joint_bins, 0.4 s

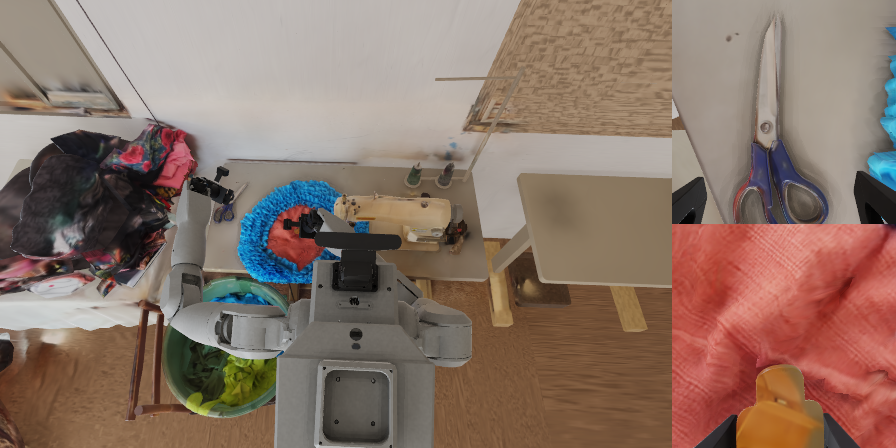R joints -25 -3 49 78 47 -38 64, 537 184 30, 19 36 -91, 98 3 22, 43. L joints 17 47 -9 -73 3 48 51, 659 516 118, 43 -20 -88, -44 -90 -1, 76. Camera -185 41 1474, 47 0 -88, 2 -100 1

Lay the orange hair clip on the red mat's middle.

129 129 127 124 128 131 126 0 128 128 128 128 128 128 128 219
